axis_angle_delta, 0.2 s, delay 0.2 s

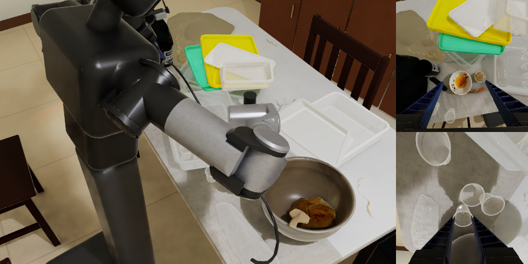R 262 -313 36, 0 0 -100, 98 18 0, 40. L 344 315 176, 54 -17 -82, -27 -96 1, 103. Camera -289 -807 978, 42 58 -70, 81 -59 -1

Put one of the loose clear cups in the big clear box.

right position: -0.1 0.0 1.5; rotation: -0.05 0.98 -0.20 0.1; gripper: 3.8
